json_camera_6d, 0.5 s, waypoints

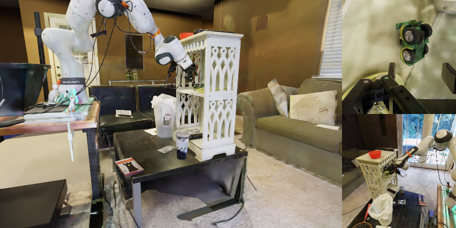R 165 -242 1252, 52 51 69, 31 -86 40, 59. Camera 517, 0 -98 -21
{"arm": {"position": [0.165, -0.242, 1.252], "rotation": [-0.796, -0.003, 0.605, 0.311, -0.860, 0.404], "gripper": 0.059}}

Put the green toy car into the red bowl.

{"arm": {"position": [0.158, -0.242, 1.263], "rotation": [-0.815, -0.016, 0.579, 0.306, -0.862, 0.405], "gripper": 0.060}}
